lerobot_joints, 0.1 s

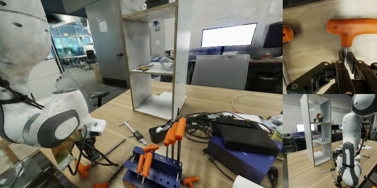R joints 19 33 -1 -155 -1 189 28, 339 111 17, 0 0 -100, 17 99 0, 10. Camera 204 -277 479, 73 53 -42, 55 -83 -8
{"j1.pos": 18.8, "j2.pos": 33.3, "j3.pos": -0.8, "j4.pos": -155.0, "j5.pos": -0.7, "j6.pos": 189.5, "j7.pos": 28.4, "grip.pos": 12}

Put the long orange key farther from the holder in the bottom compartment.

{"j1.pos": 18.8, "j2.pos": 30.9, "j3.pos": -0.8, "j4.pos": -156.0, "j5.pos": -0.7, "j6.pos": 188.1, "j7.pos": 28.4, "grip.pos": 0}
